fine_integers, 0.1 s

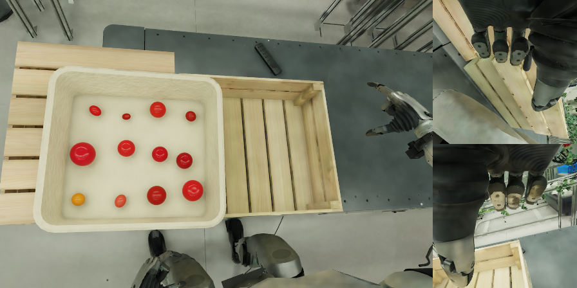R 320 -340 468, 18 32 -93, -98 17 -13, 93, tips -19 -53 135, -20 -170 125, 3 -89 86, 15 -87 85, 32 -94 83. L 61 123 268, -13 -96 -24, 95 -5 -32, 52, tips -3 70 136, -4 137 137, 9 87 86, 22 90 85, 37 96 78. Camera 176 181 1019, 21 -26 -94, -20 -96 22
32034,-33987,46846,-18133,21099,1865,9300,-1869,-5310,13483,-1978,-16971,12550,287,-8869,8610,1537,-8734,8509,3239,-9387,8306,6083,12289,26775,13112,16025,-13828,5185,-341,7002,13579,-350,13707,13685,862,8731,8591,2223,9021,8480,3745,9582,7803

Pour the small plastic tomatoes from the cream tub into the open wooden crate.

31840,-34700,47203,-17886,21203,1767,9300,-1869,-5310,13483,-1978,-16971,12550,287,-8869,8610,1537,-8734,8509,3239,-9387,8306,5275,11327,32791,15545,12970,-13723,5310,-341,7002,13579,-351,13708,13685,862,8731,8591,2223,9021,8480,3745,9582,7803
